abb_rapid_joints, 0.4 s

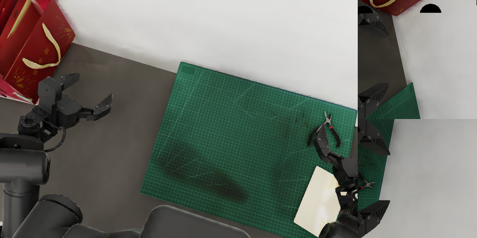R joints 21 -10 -27 -128 -13 31 34, 476 -341 127, 92 27 -30, 27 -96 -3, 108. L joints 29 17 38 -149 15 64 -37, 376 348 132, 79 -21 -58, -26 -97 -1, 108. Camera 154 35 1016, 21 7 -98, 30 -95 0
T_ROB_R: MoveAbsJ [21.3,-9.6,-26.9,-127.7,-13.3,31.3,33.8], vmax, fine, tool0;
T_ROB_R: g_MoveTo 107.8;
T_ROB_L: MoveAbsJ [29.1,17.1,38.3,-149.4,15.3,63.5,-36.7], vmax, fine, tool0;
T_ROB_L: g_MoveTo 107.8;

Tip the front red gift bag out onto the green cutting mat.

T_ROB_L: MoveAbsJ [31.3,21.6,39.2,-150.1,13.8,61.2,-38.8], vmax, fine, tool0;
